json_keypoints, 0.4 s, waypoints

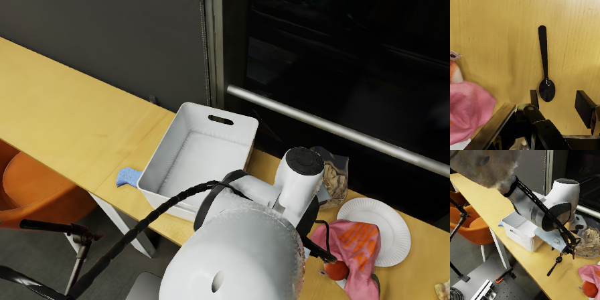R 550 -18 147, 1 -1 -100, 3 100 -1, 46. Camera 231 -3 918, 53 24 -81, 41 -91 -1
{"arm": {"points": [548.8, -16.6, 266.8, 548.4, -50.9, 147.1, 550.7, 15.6, 146.5]}}

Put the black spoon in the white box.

{"arm": {"points": [548.2, -18.6, 138.7, 547.9, -51.4, 18.7, 550.2, 14.5, 18.8]}}
